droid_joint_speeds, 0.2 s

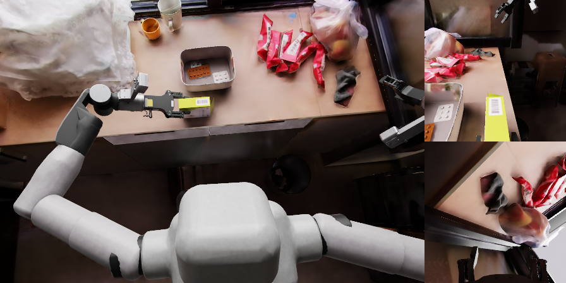R joints 71 112 -53 -102 -10 -49 58, 369 -523 203, 63 -1 -77, 53 73 42, 70. L joints -68 60 80 -86 -62 -1 -64, 432 89 79, -2 -94 -34, -100 2 0, 46. Camera 75 34 906, 26 -3 -97, -10 -99 0

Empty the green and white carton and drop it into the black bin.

[0.00, 0.00, 0.00, 0.00, 0.00, 0.00, 0.00, 0.00, 0.00, 0.00, 0.00, 0.00, 0.00, 0.00, 0.00, 0.43]
